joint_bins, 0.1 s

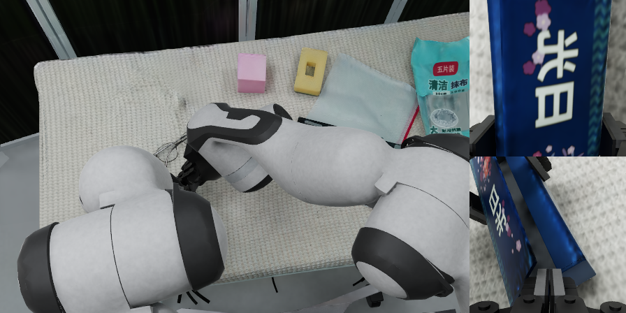R joints 45 32 -1 -116 91 145 -148, 419 251 57, -8 72 -69, 90 -25 -36, 1. L joints 12 15 -7 -153 -72 183 115, 402 369 25, 23 3 -97, -96 -12 -24, 53. Camera 44 170 1180, 35 -5 -93, -14 -99 0

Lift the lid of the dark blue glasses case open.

128 128 128 128 128 128 128 0 128 128 128 128 128 128 128 41
